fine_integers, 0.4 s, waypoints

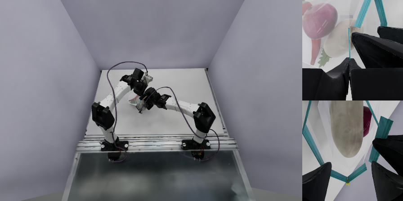R 342 46 160, 50 50 -71, 48 52 70, 63. L 346 92 182, 31 -33 -89, -66 -75 5, 1. Camera -152 13 951, 50 1 -87, -1 -100 -2
34224,4631,15960,9771,24676,10039,6295,34601,9210,18211,26889,-9945,6082,141

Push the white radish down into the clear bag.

33593,4088,15222,9679,24819,9877,6421,34601,9210,18211,26892,-9943,6091,0
